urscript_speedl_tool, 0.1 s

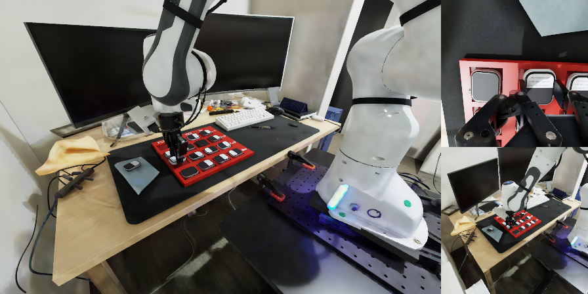R -146 330 479, -1 100 0, -63 -1 78, 41. Camera 368, 0 52 86, 100 -1 0

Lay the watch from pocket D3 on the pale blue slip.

speedl(in_tool([0.145, 0.035, -0.017, 0.01, -0.01, -0.72]), a=5)
rq_move(174)
